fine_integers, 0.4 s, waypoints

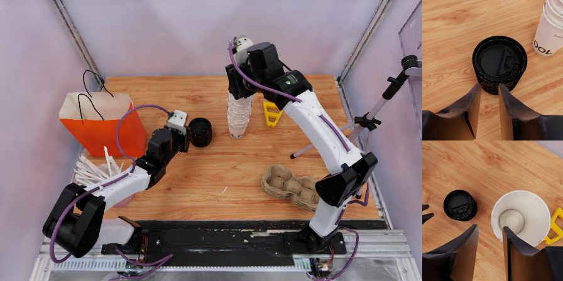R 407 -41 329, 70 46 -55, 55 -83 0, 27. L 353 125 149, 88 -38 -28, -39 -92 1, 20. Camera -166 22 945, 52 2 -85, 0 -100 -2
40668,-4080,32873,-24360,-7358,-13231,2717,35252,12458,14919,22861,-4527,17097,2020

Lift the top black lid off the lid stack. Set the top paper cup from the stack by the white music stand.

40729,-4033,32992,-24317,-7374,-13290,2640,35453,12293,15873,22502,-4542,17514,2050
